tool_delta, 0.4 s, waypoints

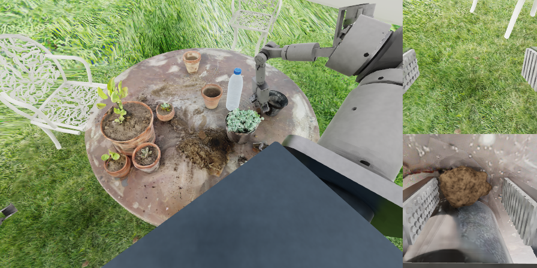R 325 758 698, 26 96 8, -31 1 95, 54. L -719 736 161, -45 68 58, 80 1 60, 81. Base. Head -36 54. Camera 777, 1 82 57, 100 -1 0

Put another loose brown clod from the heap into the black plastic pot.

R504514501500502499502 L500500500 B500500500 E500500
